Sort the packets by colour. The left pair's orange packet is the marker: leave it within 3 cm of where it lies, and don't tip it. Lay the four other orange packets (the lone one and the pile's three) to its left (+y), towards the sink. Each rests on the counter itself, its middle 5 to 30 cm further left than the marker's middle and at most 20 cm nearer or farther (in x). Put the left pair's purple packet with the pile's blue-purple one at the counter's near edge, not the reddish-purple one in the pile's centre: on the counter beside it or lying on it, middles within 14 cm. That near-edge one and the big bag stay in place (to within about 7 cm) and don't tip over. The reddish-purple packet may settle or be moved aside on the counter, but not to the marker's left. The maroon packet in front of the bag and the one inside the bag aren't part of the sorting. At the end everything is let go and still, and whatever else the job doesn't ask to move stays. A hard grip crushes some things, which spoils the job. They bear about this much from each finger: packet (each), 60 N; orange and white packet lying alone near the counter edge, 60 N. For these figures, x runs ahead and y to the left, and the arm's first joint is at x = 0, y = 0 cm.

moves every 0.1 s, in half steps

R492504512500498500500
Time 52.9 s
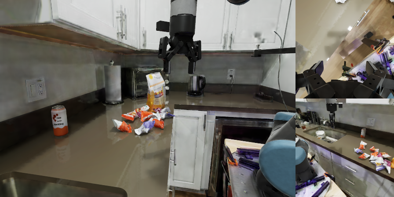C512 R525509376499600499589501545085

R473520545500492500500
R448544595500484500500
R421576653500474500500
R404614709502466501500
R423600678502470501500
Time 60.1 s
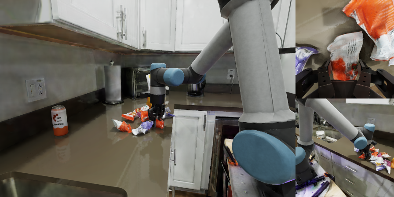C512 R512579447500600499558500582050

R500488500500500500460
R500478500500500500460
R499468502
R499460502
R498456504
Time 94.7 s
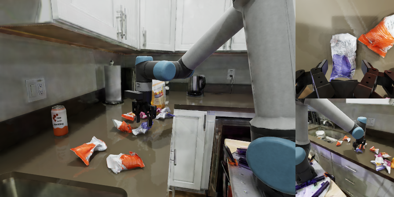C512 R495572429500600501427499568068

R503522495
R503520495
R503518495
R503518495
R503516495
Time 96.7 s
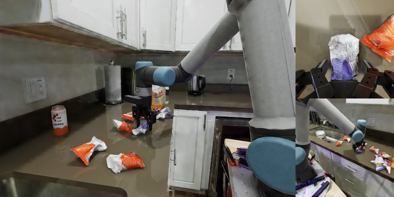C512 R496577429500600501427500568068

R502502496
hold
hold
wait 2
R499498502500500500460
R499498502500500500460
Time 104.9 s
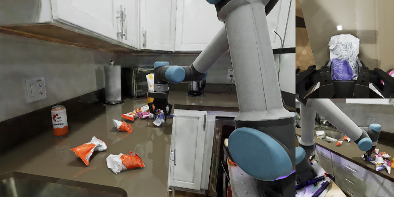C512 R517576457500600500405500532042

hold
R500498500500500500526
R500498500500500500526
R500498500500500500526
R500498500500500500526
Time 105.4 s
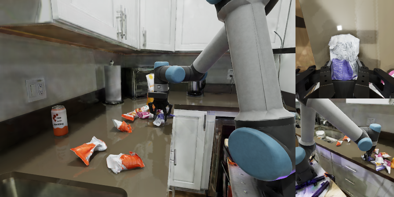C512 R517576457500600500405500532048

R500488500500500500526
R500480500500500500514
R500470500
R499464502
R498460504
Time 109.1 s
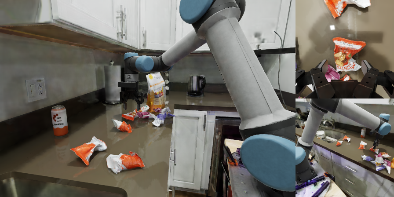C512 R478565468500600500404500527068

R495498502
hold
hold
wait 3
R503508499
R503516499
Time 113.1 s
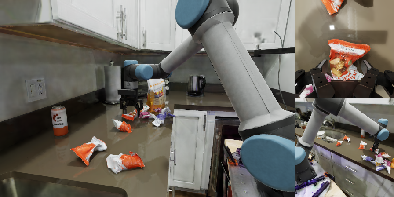C512 R477575469500600500404500527068

hold
hold
hold
R500498500500498500460
R500498500500498500460
R500496500500498500460
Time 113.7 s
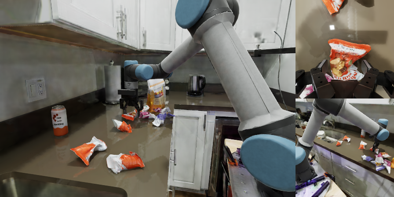C512 R477575469500600500404500526064

hold
R500496500500500500460
R500496500500500500460
R500486500500500500462
R500476500500500500462
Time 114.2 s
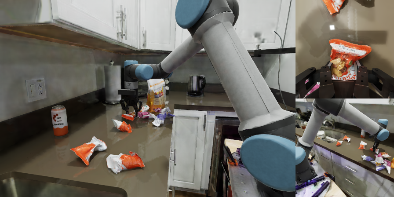C512 R477575468500600500403500526038

R500466500500500500462
R499458502
R499452502
R498450504
R498448504
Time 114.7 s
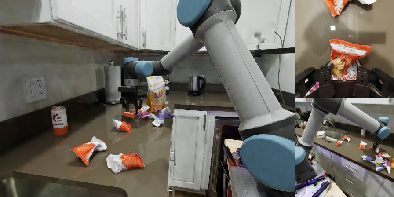C512 R478571468501600499403501526037

R497448503
R497446503
R497446503
R497456503
R497466503
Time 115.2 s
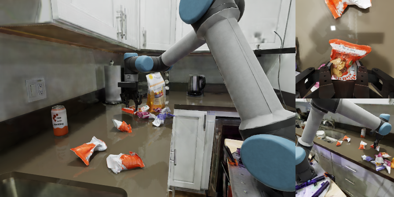C512 R478565468501600499403501526037

R497474503
R497480503
R497486503
R499490502
R499496502
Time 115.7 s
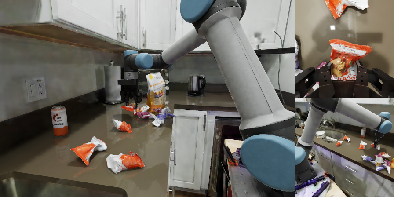C512 R477562469500600500403500526037

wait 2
R500504500
R501504498
R501504498
R501504498
R501504498
R501504498
R501504498
R501502483
R502494437
R507486369
R518478297
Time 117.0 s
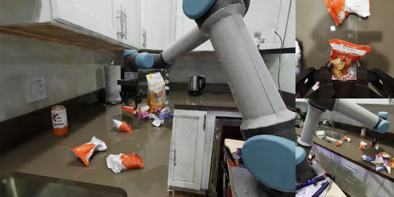C512 R478562462500600500403500526037

R538478231
R535482274
R556490248
R574500237
R565504292
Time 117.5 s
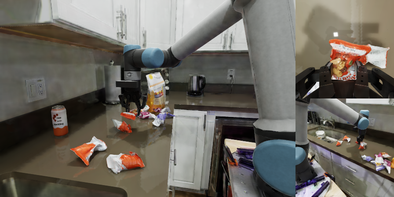C512 R484560425500600500403500526037

R577512289
R579516309
R571516341
R552512387
R534508432
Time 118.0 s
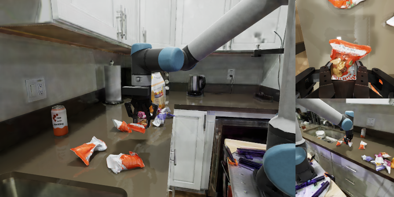C512 R494562400500600500403500526037

R517504464
R508502482
R503500493
R502498496
hold
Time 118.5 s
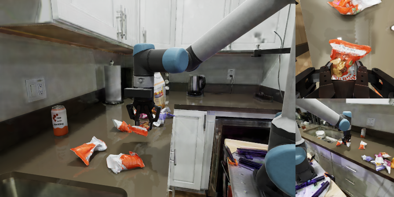C512 R496562395500600500403500526037

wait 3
R500510500
R500518500
R500518500
R500524500
R500526500
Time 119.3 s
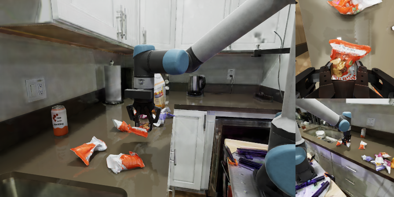C512 R496564395500600500403500526037

R500528500
R500528500
R500528500
R500526500
R500524500
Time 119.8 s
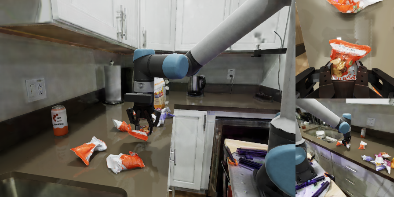C512 R496567395500600500403500526037

R500522500
R500522500
R500520500
R500518500
R500518500
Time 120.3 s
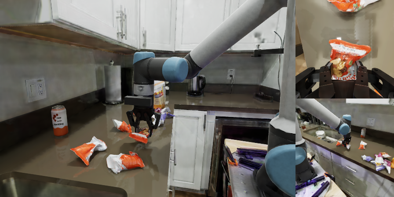C512 R496570395500600500403500526037

R500516500
R500514500
R502514501
R502512501
R503514499
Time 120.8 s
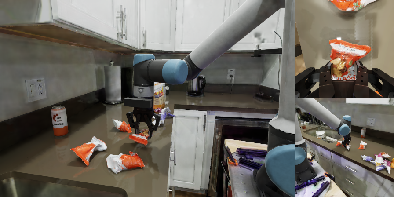C512 R496571395500600500403500526037

R502514501
R500514500
R500514500
R500512500
R500512500
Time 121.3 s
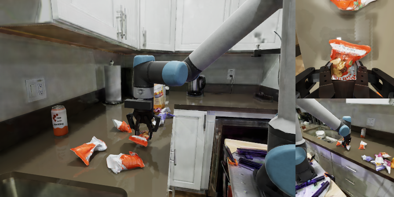C512 R496572395500600500403500526037

R502512501
R502512501
R502510501
R502508501
R500506500
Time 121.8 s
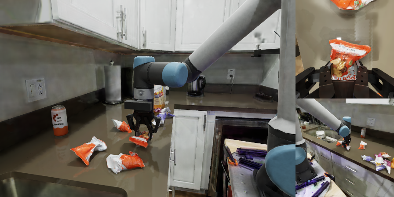C512 R496573395500600500403500526037

R500506500
R500506500
hold
hold
hold
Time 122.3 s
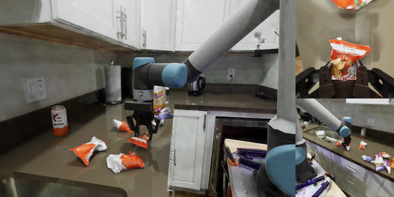C512 R496574395500600500403500526037

hold
hold
hold
R500498500500500500531
R500498500500500500531
R500496500500500500531
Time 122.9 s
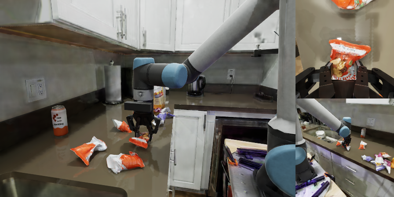C512 R496574395500600500403500526037

R500496500500500500531
R500488500500500500531
R500480500500500500517
R499472502
R499466502
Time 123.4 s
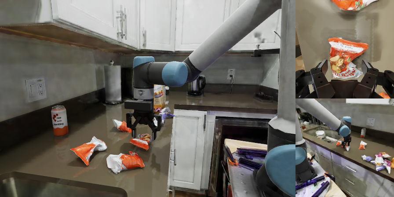C512 R497573395501600500403501526068

R498462504
R498460504
R497460503
R497460503
R497468503
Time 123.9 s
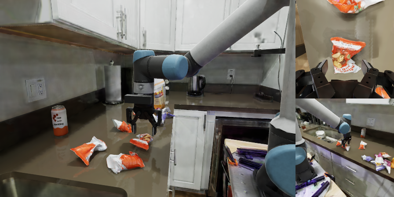C512 R497568395501600500403501526068

R497478503
R497486503
R497490503
R497492503
R497494503
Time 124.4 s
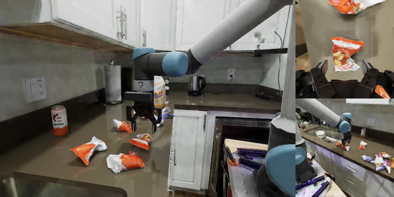C512 R497566395501600500403501526068

R498496504
R499496502
hold
R495498511500504500500
R484494539501512498500
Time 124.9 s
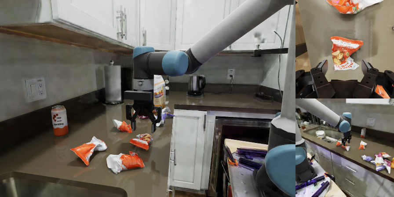C512 R496565396500600500404500526068

R470488581502526496500
R454482633503544493500
R442478685507560490500
R437478733508574488500
R439482771508586486500
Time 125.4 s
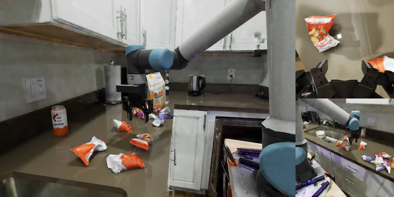C512 R489561417504600502412502548068

R457490718508568488500
R467496736508574488500
R481504749510578487500
R492512771511584485500
R499514717509568489500
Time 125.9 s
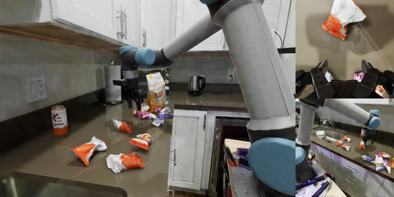C512 R483559450510599504436503576068

R511520716509568489500
R522526706509566489500
R530530699509564489500
R533530678509558491500
R530528637506546492500
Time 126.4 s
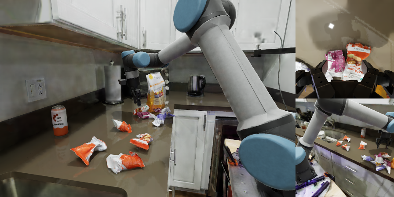C512 R486561485518598505469501595068

R523522590504530495500
R516518551502518496500
R510516527501510498500
R506514511
R504512506
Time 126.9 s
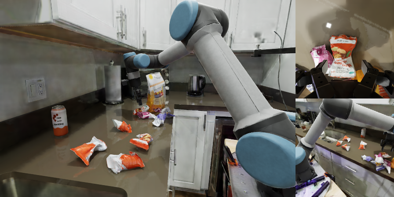C512 R488562494520598505479499598068

R502512501
R502510501
R500508500
R500504500
hold
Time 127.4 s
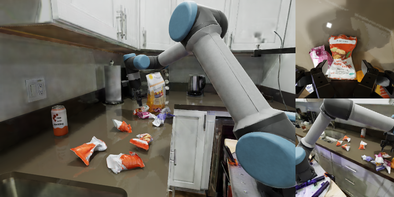C512 R488564494520598504479500598068

hold
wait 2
R501498498493488497500
R502500496485476493500
R503502495477466492500
R503506495474460490500
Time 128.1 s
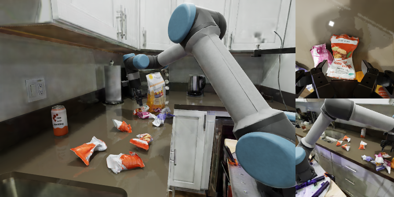C512 R488564494522598501472505596068

R503512493476462491500
R505516494477464492500
R505520494483474494500
R507522494488484497500
R506524496493490497500
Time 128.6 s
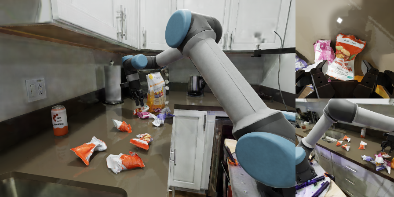C512 R489566493526596495457516589068

R506522496496496498500
R505522498
R505520498
R506520496
R506520496
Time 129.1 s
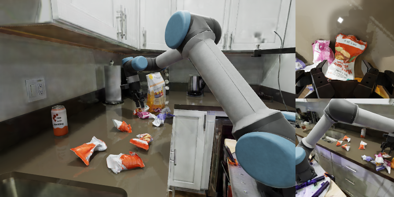C512 R489568493526596495456517588068

R506518496
R506518496
R506516496
R506514496
R506514496
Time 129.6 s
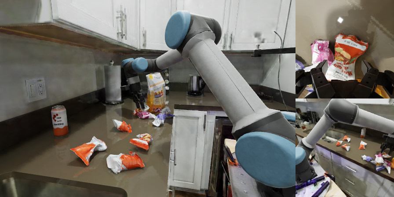C512 R490570493526596495456517588068

R503514497
R503514497
R503514497
R504514495
R504514495
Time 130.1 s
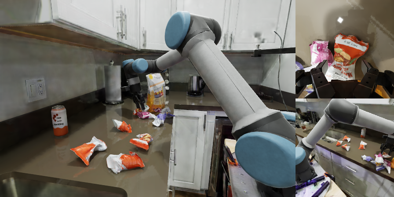C512 R490571493526596495456517588068

R506514496
R506514496
R506514496
R503512497
R503510497
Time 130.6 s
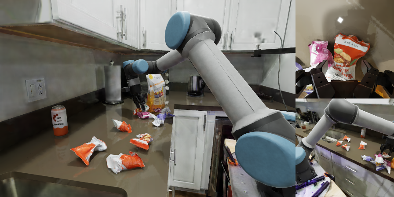C512 R490573493526596495456517588068

R503508497
R502506496
R502506496
R502506496
R502504496
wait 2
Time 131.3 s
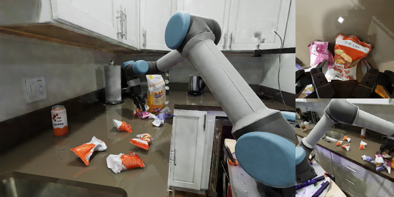C512 R491574492527596494456517588068

hold
hold
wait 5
R499498502500500500460
R499496502500500500460
R499496502500500500460
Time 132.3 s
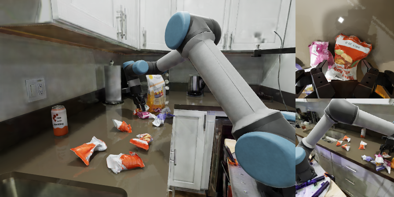C512 R491574492527596494456518588064

R499496502
R499498502500500500460
R500498500500500500460
R501490498500500500460
R499482497500500500460
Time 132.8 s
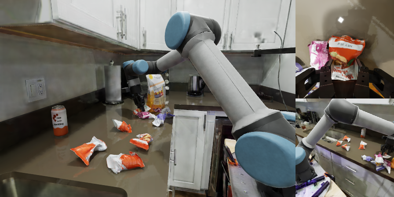C512 R491573492527596494456518588042

R499472497500500500460
R499464497
R499458497
R497454497
R497452497
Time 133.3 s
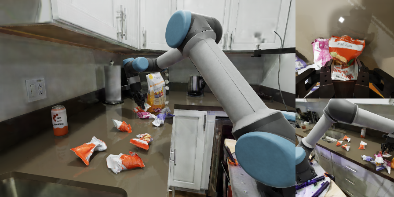C512 R491569492527596494456518588042

R497452497
R495452496
R495452496
R495452496
R495452496
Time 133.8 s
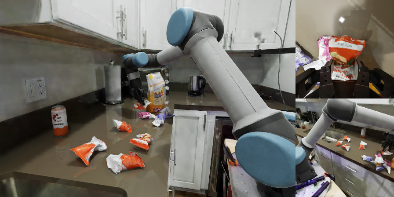C512 R491563492527596494456518588042

R497462497
R497472497
R496480498
R496486498
R496490498
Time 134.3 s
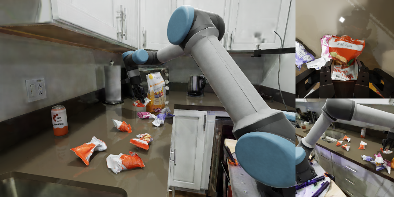C512 R491559491527596494456518588042

R498492499
R498494499
hold
hold
hold
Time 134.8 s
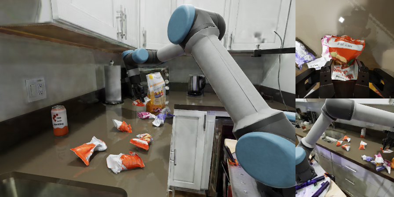C512 R490558491527596494456517588042

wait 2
R497502497499496502490
R486500483499488502490
R472498461498474504490
R454494433498458504490
R439492404497440505490
R425488375499424506490
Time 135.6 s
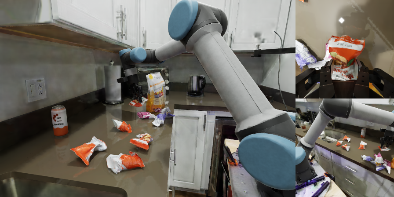C512 R486557486525597497446517582042

R419488351499408506490
R416486327500396504490
R419486307500388504490
R426488292501382503490
R437490282502378501490
